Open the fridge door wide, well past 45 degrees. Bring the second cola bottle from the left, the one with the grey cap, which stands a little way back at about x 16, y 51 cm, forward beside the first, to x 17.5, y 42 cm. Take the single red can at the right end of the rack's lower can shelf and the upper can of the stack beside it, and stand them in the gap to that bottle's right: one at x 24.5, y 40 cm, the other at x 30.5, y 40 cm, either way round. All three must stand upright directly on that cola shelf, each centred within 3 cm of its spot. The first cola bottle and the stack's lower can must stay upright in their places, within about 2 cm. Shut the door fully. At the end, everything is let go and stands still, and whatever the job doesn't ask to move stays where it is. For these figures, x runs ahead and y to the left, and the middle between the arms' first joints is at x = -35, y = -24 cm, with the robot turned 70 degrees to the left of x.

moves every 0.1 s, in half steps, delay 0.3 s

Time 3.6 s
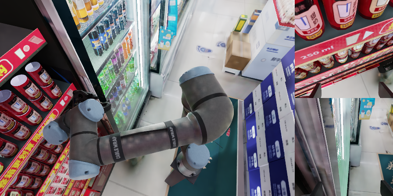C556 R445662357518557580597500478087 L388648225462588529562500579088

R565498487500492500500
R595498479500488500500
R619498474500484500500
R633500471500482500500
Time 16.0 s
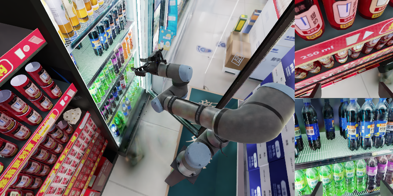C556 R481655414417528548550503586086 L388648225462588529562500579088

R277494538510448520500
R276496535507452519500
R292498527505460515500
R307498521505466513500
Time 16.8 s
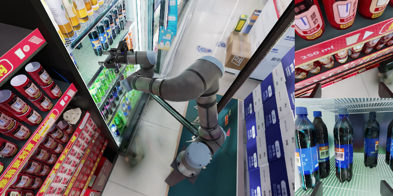C556 R429653423401510509509501600087 L388648225462588529562500579088

R459500503
R474500502
R485500501
R492500502
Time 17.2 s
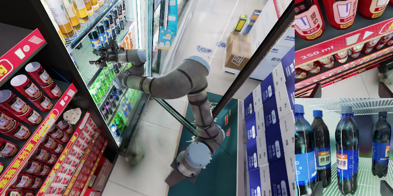C556 R416653424400507502502500600087 L388648225462588529562500579088

R496500500
hold
hold
hold
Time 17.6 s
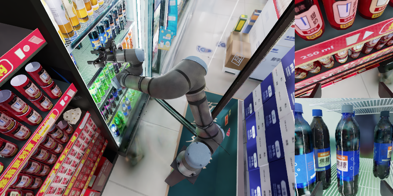C556 R414653424400508502502500600087 L388648225462588529562500579088

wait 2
R483500502
R465500502
R428498500
R397498500500502500500
R377498501
R366498500
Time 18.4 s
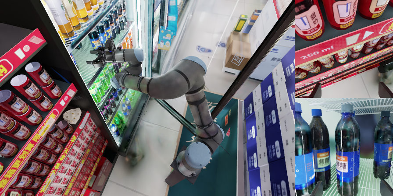C556 R412653424400507502502500600087 L388648225462588529562500579088

R373498501500504500500
R384498500
R406500500
R426500499
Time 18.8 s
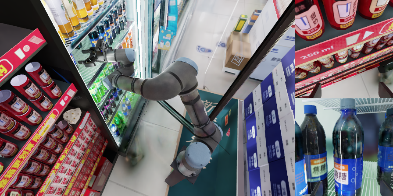C556 R399653425400507502502500600087 L388648225462588529562500579088

R446500500
R462500499
R476500501
R485500501
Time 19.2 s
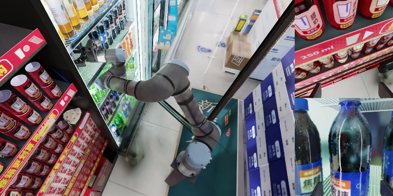C556 R387653425400507504504500600087 L388648225462588529562500579088

R492500502
R496500500
hold
hold
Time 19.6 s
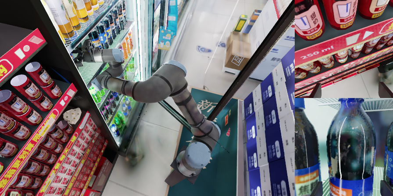C556 R383653425400507504504500600087 L388648225462588529562500579088

hold
R500500500498500501460
R500500500498500501460
R500500500500500500460
hold
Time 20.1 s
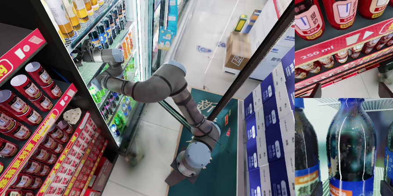C556 R382653425400507504504500600087 L388648225462588529562500579088

R511490495500500500460
R521482487500500500460
R545482473500498500460
R566482462501498502460
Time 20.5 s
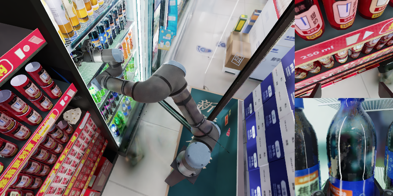C556 R382653425400507504504500600062 L388648225462588529562500579088

R583484451501496502460
R596486445
R587494450
R576500455
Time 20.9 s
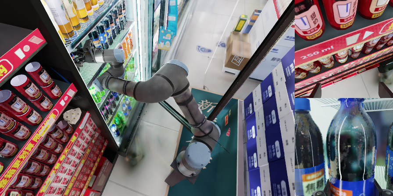C556 R386652422400508503503501600061 L388648225462588529562500579088

R557504467
R542508477
R526504485
R516502492
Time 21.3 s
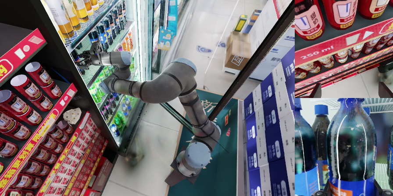C556 R396652416400508502502501600061 L388648225462588529562500579088

R509502495
R506502499
R504502500
hold
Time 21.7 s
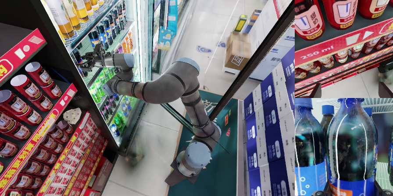C556 R400653414400507502502500600061 L388648225462588529562500579088

hold
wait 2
R502502499500498500516
R502502499500498500516
R502502499500498500516
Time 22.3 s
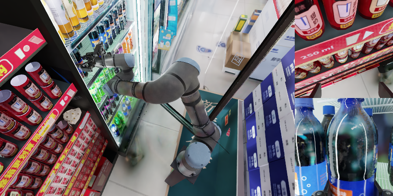C556 R400653414400507502502500600061 L388648225462588529562500579088

R501502502500500500516
R518500500500500500516
R537496497
R574496487499500498500
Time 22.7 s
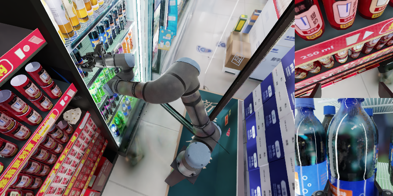C556 R401653414400507501501500600067 L388648225462588529562500579088

R609490476
R644492457500502496500
R671494439502504495500
R682502413502504495500
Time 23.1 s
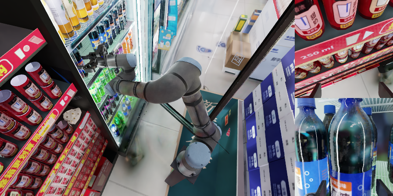C556 R404653414400507501501500600077 L388648225462588529562500579088

R684508389501506493500
R668516362501506493500
R652524340501506493500
R622532320502506495500
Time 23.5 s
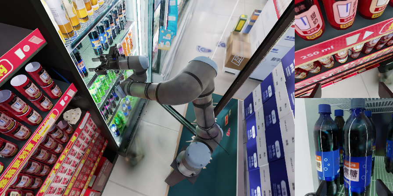C556 R423653407400509502502500600077 L388648225462588529562500579088

R596536304500506496500
R561540292500504496500
R538542286
R509542283499504498500
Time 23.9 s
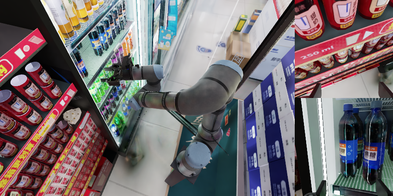C556 R441656389401512505505500600077 L388648225462588529562500579088

R489542282
R464540287500504500500
R444538291
R421534303
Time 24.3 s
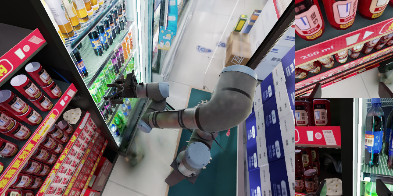C556 R446661363401514506506500600077 L388648225462588529562500579088

R400532311
R384528341
R375524368
R386516407
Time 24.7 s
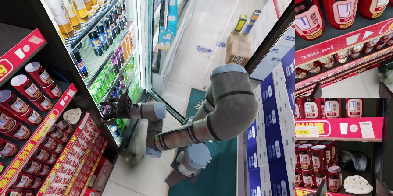C556 R439666338401514507507500600077 L388648225462588529562500579088

R400512439
R424508464
R444504481
R464502491
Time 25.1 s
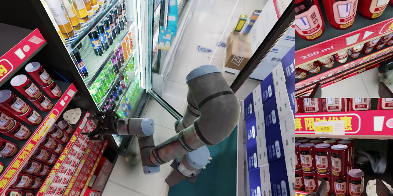C556 R425669322401514508508500600077 L388648225462588529562500579088

R479500497
R488498499
R496498500
hold
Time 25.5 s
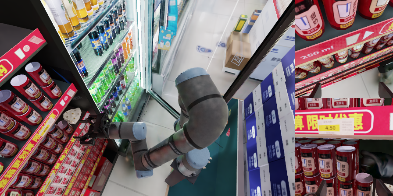C556 R417670319401514508508500600077 L388648225462588529562500579088

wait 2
R483500502501496502500
R465500502501490502500
R432504503499480503500
R404506506500472504500
R388508505500466504500
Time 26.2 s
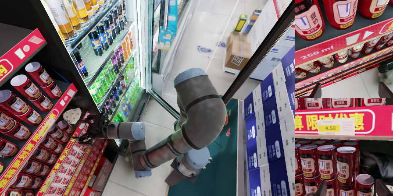C556 R416670319401514507507500600077 L388648225462588529562500579088

R384508505500464504500
R394508504500466504500
R404510501499468503500
R424508500499474503500
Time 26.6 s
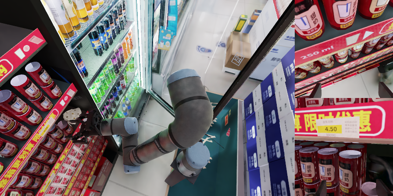C556 R406671319401513497497500600077 L388648225462588529562500579088

R438508498501478502500
R454506498501484502500
R465504497501488502500
R479504497500494500500
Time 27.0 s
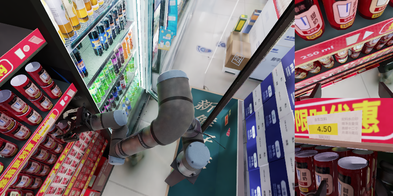C556 R394671319402511484484500599077 L388648225462588529562500579088

R488502499
R493502499
hold
hold
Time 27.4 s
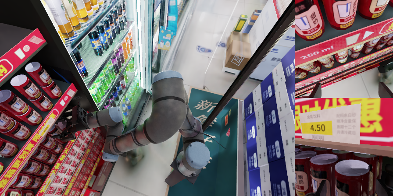C556 R389672319403510479479500598077 L388648225462588529562500579088

hold
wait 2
R502500499500500500460
R502500499500500500460
R502498499500500500460
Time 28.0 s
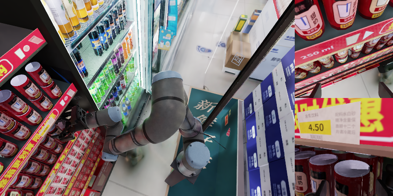C556 R389672319403511478478500598077 L388648225462588529562500579088

hold
R511486504500500500460
R520474508501502502460
R551472512501510502460
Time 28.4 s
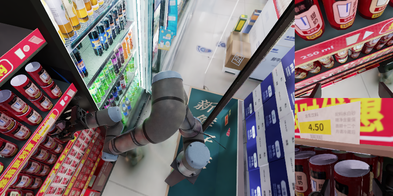C556 R389672319403511478478500598060 L388648225462588529562500579088

R578474517501516502460
R621478522500530500460
R657480524500542500490
R675478531500544500490
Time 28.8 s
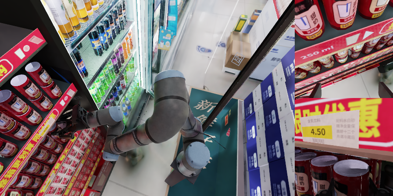C556 R391670320403511480480500598050 L388648225462588529562500579088

R684474537500542500490
R681472566501530502490
R677472592501518502490
R663474628501508502490
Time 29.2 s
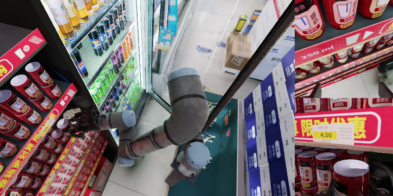C556 R408668322401511494494500600050 L388648225462588529562500579088

R652476654
R634480677500496500490
R620482690
R603484704500492500490
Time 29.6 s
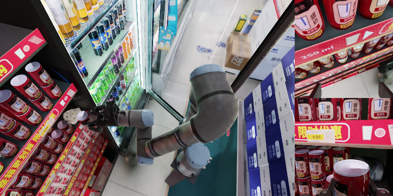C556 R428665332401511504504500600050 L388648225462588529562500579088

R587484713500492500490
R567486722500490500490
R553488729500490500490
R528490732501488502490
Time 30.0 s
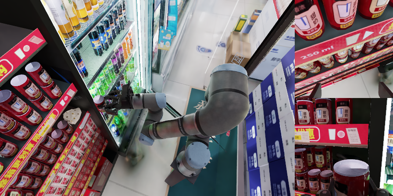C556 R443663355401511502502500600050 L388648225462588529562500579088

R508492733501488502490
R476496727501488502490
R449498723500490500490
R409500702500490500490
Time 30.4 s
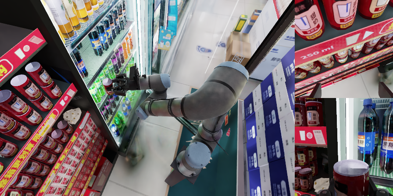C556 R449661381401511498498500600050 L388648225462588529562500579088

R378500685500492500490
R360502649500494500490
R350502620
R359504589
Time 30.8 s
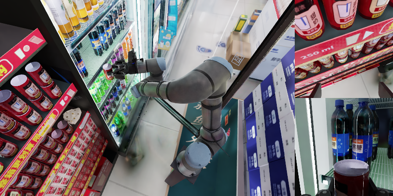C556 R443661408401511493493500600050 L388648225462588529562500579088

R368504567
R386510549
R401516539
R426526526
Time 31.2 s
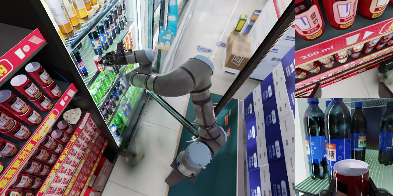C556 R426661423401511491491500600050 L388648225462588529562500579088

R446534518
R465536511
R479534506
R488526504
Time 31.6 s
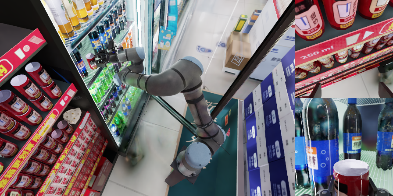C556 R414662428401511491491500600050 L388648225462588529562500579088

R493516504
R496510502
R498504501
hold
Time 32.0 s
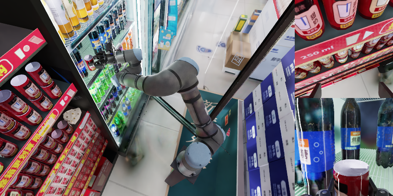C556 R411666429401511491491500600050 L388648225462588529562500579088

hold
hold
R498502501500500500516
R498502501500500500516
R498502501500500500516
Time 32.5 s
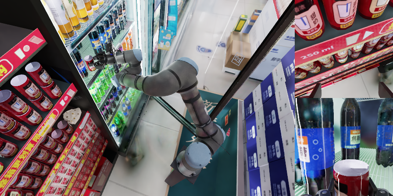C556 R411667430401511491491500600050 L388648225462588529562500579088

R500500500500500500516
R519500497500500500516
R538498495
R575496485500502500500
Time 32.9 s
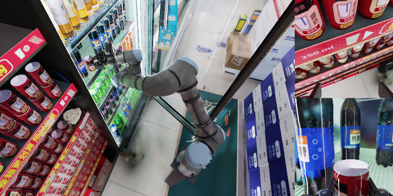C556 R410667430401511491491500600057 L388648225462588529562500579088

R611490475500504500500
R643492450499508498500
R667496427501510497500
R670504394500514496500
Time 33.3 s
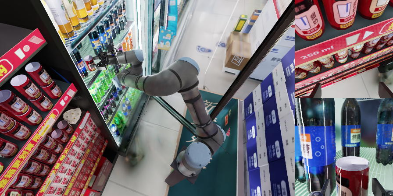C556 R414668429401511491491500600066 L388648225462588529562500579088

R666512367502514495500
R645520339501516493500
R626526320501516493500
R598532303500514491500
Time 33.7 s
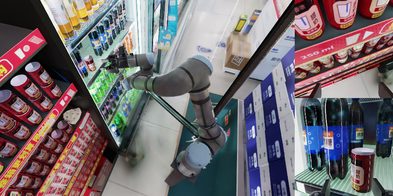C556 R432667421401512495495500600066 L388648225462588529562500579088

R574536292500512491500
R548538285500510491500
R529540282500510491500
R504542281500510491500
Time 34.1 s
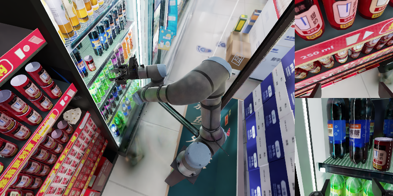C556 R447670401401515501501500600066 L388648225462588529562500579088

R486544281499508489500
R462544286499508489500
R445544293499508489500
R417540309499506489500
